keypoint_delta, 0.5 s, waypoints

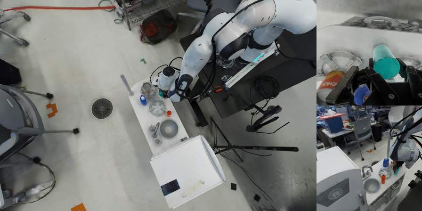R 31 1191 384, -9 99 -9, 52 -3 -86, 48. Camera 1256, 0 97 24, 100 0 0

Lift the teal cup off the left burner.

R498510502513498468471501537
